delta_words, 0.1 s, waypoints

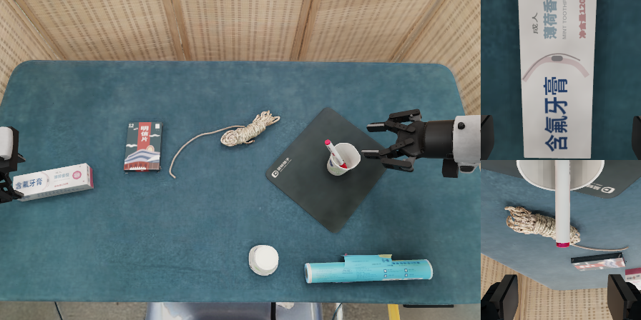R 291 659 297, -76 59 25, -31 0 -95, 55. L -534 756 242, 0 100 -1, 20 -1 -98, 85. Camera 857, 0 93 36, 100 0 0

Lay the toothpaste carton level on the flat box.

R down 1 tipaway 0 close 1 L right 20 down 22 away 7 tipaway 0 close 1
